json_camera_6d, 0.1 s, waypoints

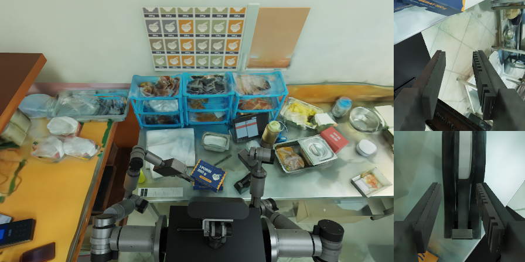R 295 223 1215, 21 43 88, 56 69 -46, 27. L -33 243 1120, 72 51 47, 64 -23 -73, 21. Camera 1284, -1 -56 -83
{"right": {"position": [0.295, 0.223, 1.215], "rotation": [0.801, -0.590, 0.098, 0.562, 0.686, -0.463], "gripper": 0.027}, "left": {"position": [-0.033, 0.243, 1.120], "rotation": [0.268, -0.826, 0.496, 0.644, -0.229, -0.730], "gripper": 0.021}}

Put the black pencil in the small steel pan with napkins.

{"right": {"position": [0.295, 0.222, 1.220], "rotation": [0.749, -0.646, 0.146, 0.630, 0.627, -0.459], "gripper": 0.026}, "left": {"position": [-0.034, 0.244, 1.122], "rotation": [0.279, -0.813, 0.512, 0.653, -0.230, -0.721], "gripper": 0.022}}
